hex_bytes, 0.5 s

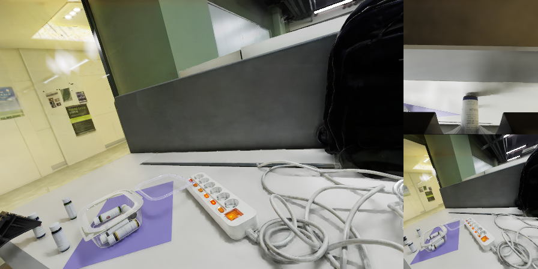R -584 275 518, 33 80 51, -86 3 51, 20. Camera 329, -5 23 97, 97 22 0

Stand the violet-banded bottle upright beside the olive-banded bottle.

7DB81F7DB7D4804842FFF
